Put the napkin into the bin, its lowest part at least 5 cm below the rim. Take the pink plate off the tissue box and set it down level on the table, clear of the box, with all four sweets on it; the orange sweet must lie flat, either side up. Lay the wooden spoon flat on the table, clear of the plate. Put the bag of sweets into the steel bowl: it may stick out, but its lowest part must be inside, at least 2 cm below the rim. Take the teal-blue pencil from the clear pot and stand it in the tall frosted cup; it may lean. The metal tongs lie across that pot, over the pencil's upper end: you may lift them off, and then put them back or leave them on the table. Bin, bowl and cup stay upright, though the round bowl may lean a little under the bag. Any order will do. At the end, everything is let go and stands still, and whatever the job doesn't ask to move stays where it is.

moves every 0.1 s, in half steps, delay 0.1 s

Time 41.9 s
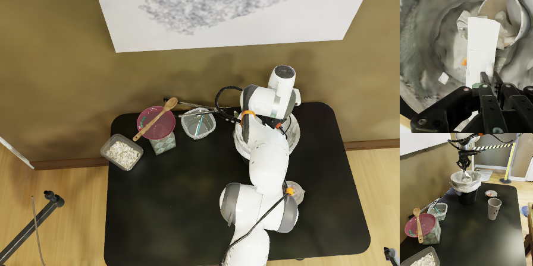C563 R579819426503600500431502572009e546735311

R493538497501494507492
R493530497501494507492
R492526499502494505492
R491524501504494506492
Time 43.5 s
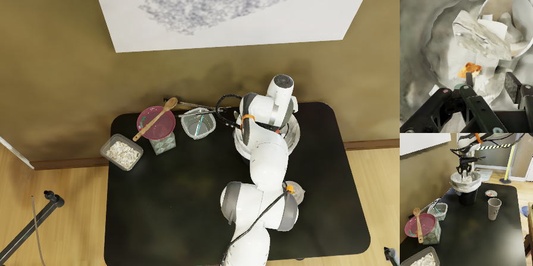C563 R578830426500600501429499570044e547737312

R497494497
R497494497
R499496497
hold
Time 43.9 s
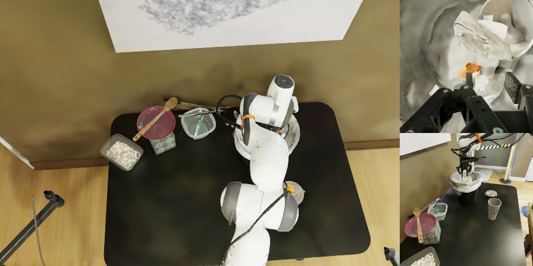C563 R578830426500600502429499570044e547737312

hold
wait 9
R494466504
R489434504504498502500
R461426509
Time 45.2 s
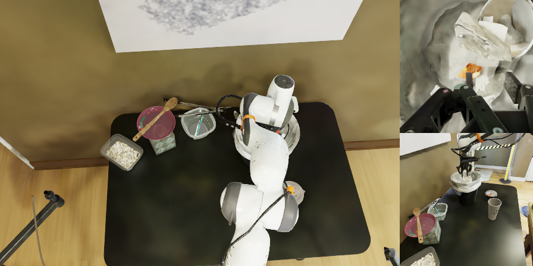C563 R578828426500600502429499570044e547736311

R434430511505498504500
R413444510503498503500
R402470510501500503500
R399490507499502502500
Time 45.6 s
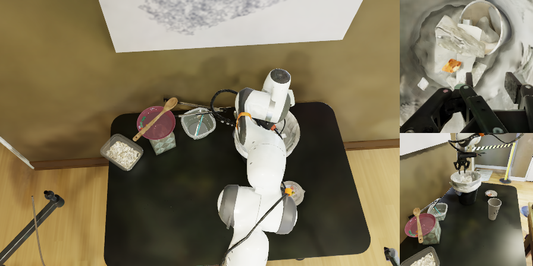C563 R570818429499600507427494568044e544733309

R400502505499502502500
R428506500
R431506503502504501500
R430504507504504502500
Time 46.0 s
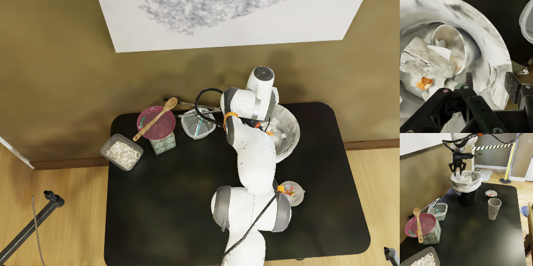C563 R555818431497600507426493567044e540732309

R420504509
R434502506
R429502509504504500500
R426502510504504500500
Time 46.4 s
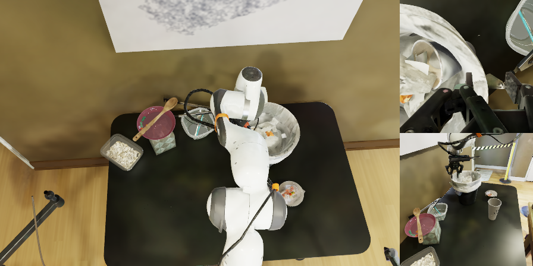C563 R544819433496600509426491566044e537731309

R416504512506502501500
R434502506
R431504507
R431504509504504500500
